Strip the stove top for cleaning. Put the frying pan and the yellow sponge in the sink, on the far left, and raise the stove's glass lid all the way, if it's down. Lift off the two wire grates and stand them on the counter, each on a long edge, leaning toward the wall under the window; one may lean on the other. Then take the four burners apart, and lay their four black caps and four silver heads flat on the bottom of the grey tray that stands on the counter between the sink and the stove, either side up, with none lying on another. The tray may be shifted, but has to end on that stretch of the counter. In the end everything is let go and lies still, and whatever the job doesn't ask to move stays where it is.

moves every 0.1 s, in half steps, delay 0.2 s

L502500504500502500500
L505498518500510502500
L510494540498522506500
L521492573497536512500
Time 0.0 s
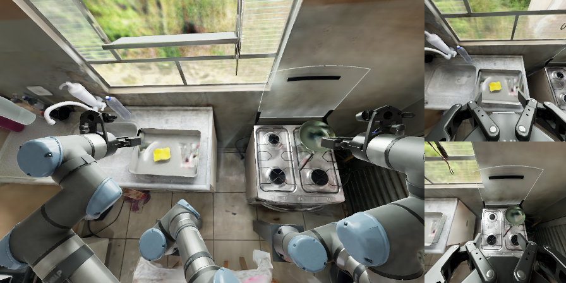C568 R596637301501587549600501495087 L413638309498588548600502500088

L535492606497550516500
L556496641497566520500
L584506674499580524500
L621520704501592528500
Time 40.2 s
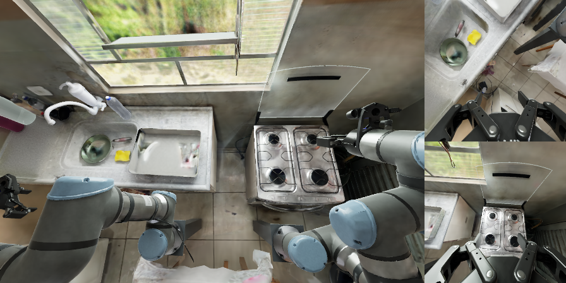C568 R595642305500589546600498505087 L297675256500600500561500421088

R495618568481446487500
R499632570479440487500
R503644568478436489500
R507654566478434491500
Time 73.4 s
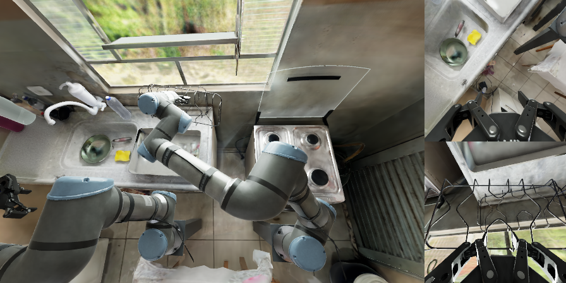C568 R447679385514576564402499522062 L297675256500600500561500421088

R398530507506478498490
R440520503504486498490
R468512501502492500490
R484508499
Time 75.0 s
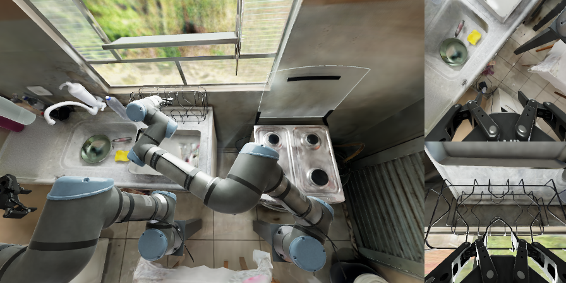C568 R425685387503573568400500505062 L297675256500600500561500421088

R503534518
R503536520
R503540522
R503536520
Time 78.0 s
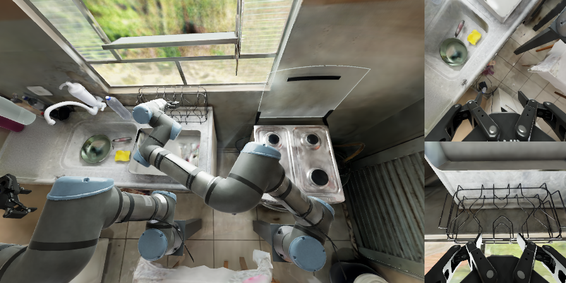C568 R430690386505574567400499509086 L297675256500600500561500421088

R613410437492524510500
R627404432489526512500
R604422447492522510500
R609418443492522510500
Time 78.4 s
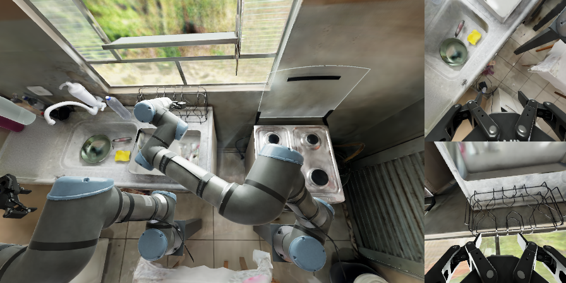C568 R442679377508577564402496518087 L297675256500600500561500421088

R600426448494520508500
R598426448494520508500
R574444461494516506500
R551460474496510506500
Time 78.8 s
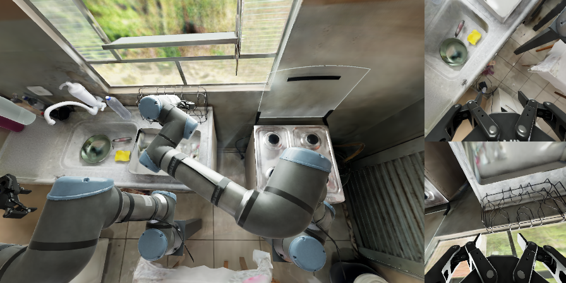C568 R455670371511579560404493527087 L297675256500600500561500421088

R529476485498506504500
R514486493
R508492496
R504494496
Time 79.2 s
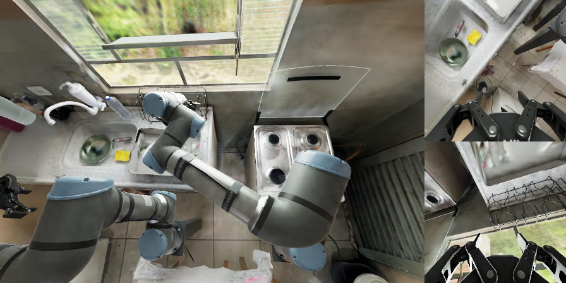C568 R462665367512581558406491532087 L297675256500600500561500421088

R502496498
hold
hold
hold
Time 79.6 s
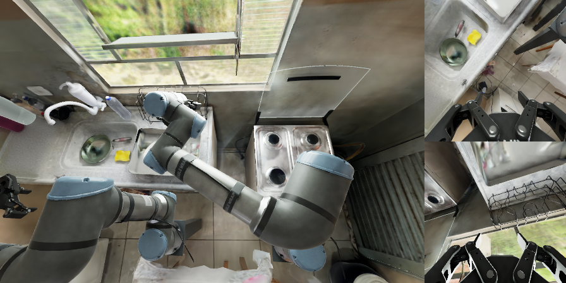C568 R463664367512581558406491533087 L297675256500600500561500421088

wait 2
R510506506498502500500
R543522522496506500500
R596548544492514500500
R663580567488522499500
R734612584484532501500
R701594569486528503500
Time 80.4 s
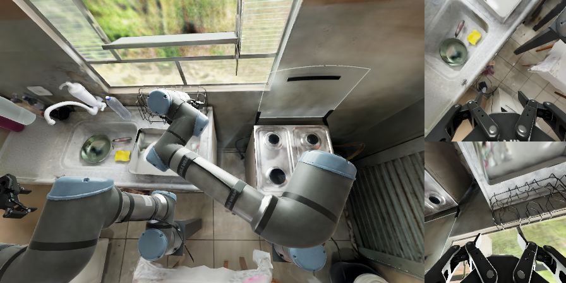C568 R468666369514582556407491535087 L297675256500600500561500421088

R755616569482536505500
R694588547486526503500
R758614543482536505500
R701588529488528505500
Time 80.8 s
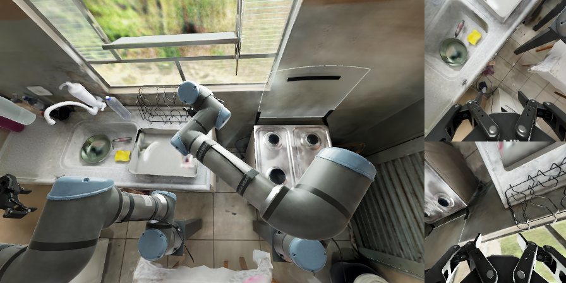C568 R494679378520585549412493547087 L297675256500600500561500421088

R776618516484538507500
R716592508488530507500
R791622487481540511500
R727594484486532509500
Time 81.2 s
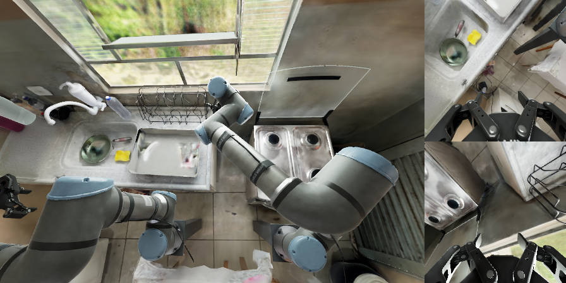C568 R522691383524588540419495559087 L297675256500600500561500421088

R798624451481542513500
R730596456486534509500
R794622415483544513500
R723594428487534511500
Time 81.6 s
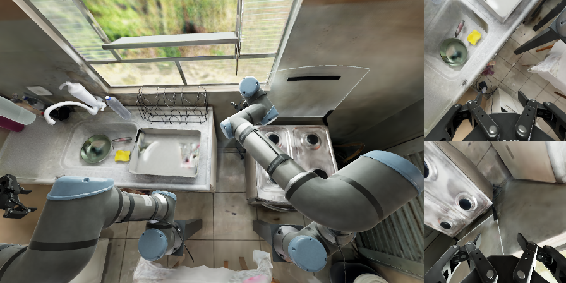C568 R553704381525592530430496571087 L297675256500600500561500421088

R780618380485546517500
R711590401487536513500
R757612349485546519500
R692584378489534514500
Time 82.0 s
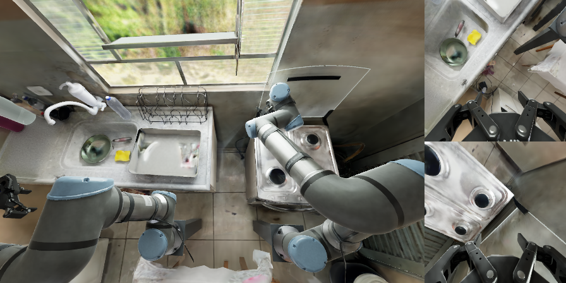C568 R585717371525595520442498582087 L297675256500600500561500421088

R726602326489544520500
R666578361491534514500
R690592312491544520500
R639570354493534516500
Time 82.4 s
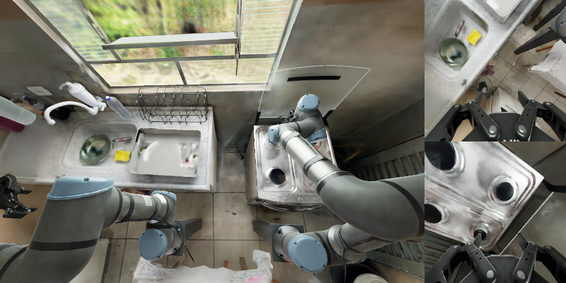C568 R612729355521597511457499590087 L297675256500600500561500421088

R653582309493542520500
R650586276493546522500
R618570313495538518500
R609570295495540520500
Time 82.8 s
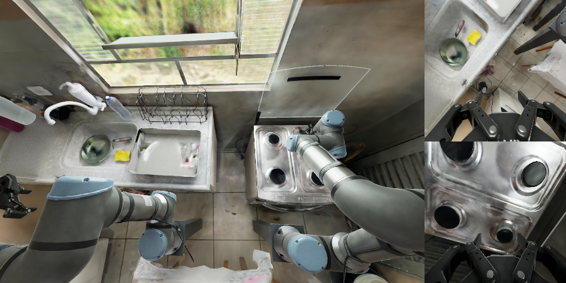C568 R631739335515599505473500596087 L297675256500600500561500421088

R589564294497540520500
R573560297499540520500
R556552318499536518500
R536538359499528514500
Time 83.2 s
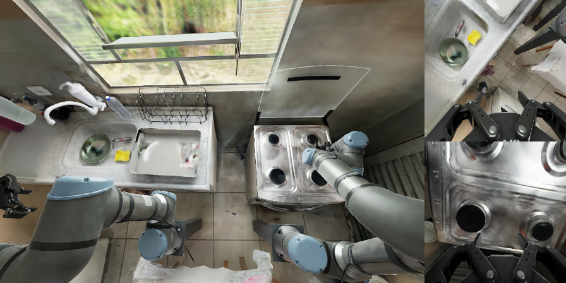C568 R646748310507600500490500599087 L297675256500600500561500421088

R522524409500518508500
R510514446500510504500
R505506472
R503502488
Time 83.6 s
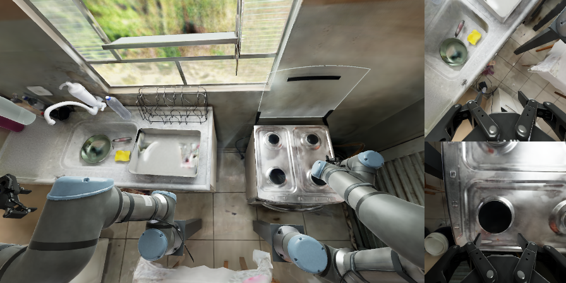C568 R651753292501600500502500600087 L297675256500600500561500421088

R502500494
hold
hold
hold
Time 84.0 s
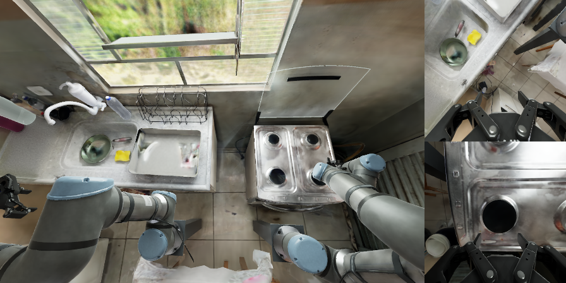C568 R652753289500600500504500600087 L297675256500600500561500421088

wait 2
R498512502
R498524502
R496536502
R496546502
R496550502
R496552502
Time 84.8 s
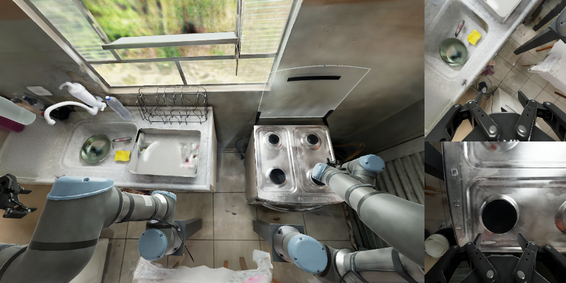C568 R652755289500600500504500600087 L297675256500600500561500421088

R492544502
R488536501
R484524499
R480516499
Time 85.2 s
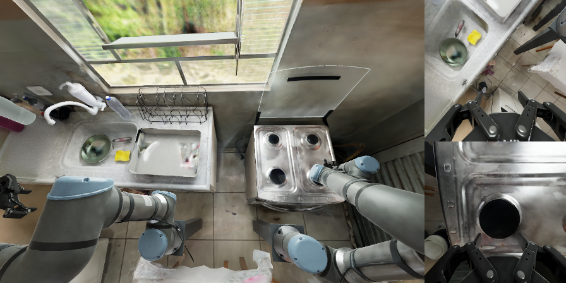C568 R651761290500600500504500600087 L297675256500600500561500421088

R484510499
R488506499
R492504500500500500460
R494504500500500500460
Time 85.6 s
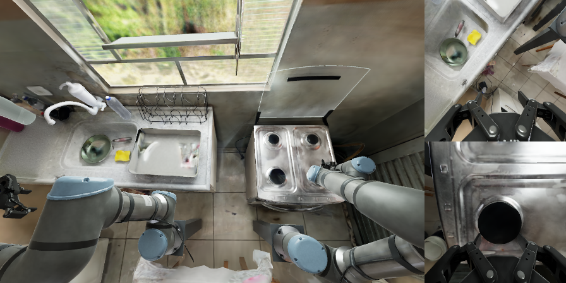C568 R649763290500600500504500600087 L297675256500600500561500421088

R496502500500500500460
hold
hold
hold
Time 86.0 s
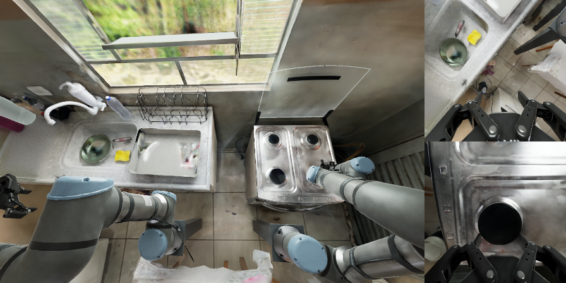C568 R649763290500600500504500600087 L297675256500600500561500421088

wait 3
R498476498
R496450498
R468416501
R442390505
R406384508
R378384509
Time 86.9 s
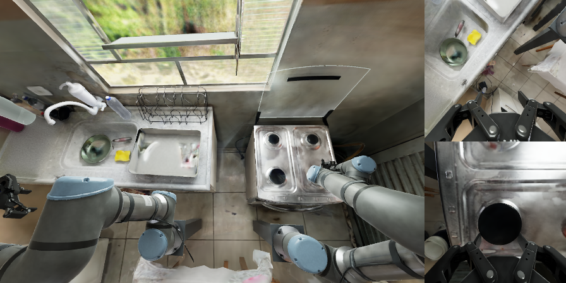C568 R647758290500600500504500600087 L297675256500600500561500421088

R359388510
R388416507
R384418507500502500490
R380418507
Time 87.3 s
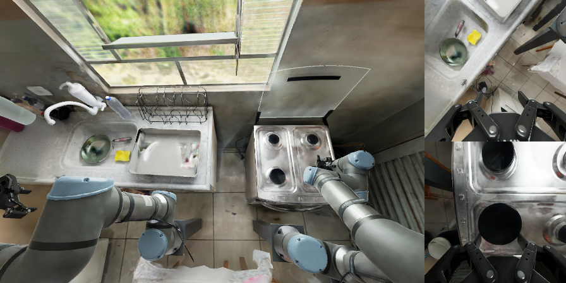C568 R634744291500600500504500600087 L297675256500600500561500421088

R365410510
R372414508
R380420507
R414442504
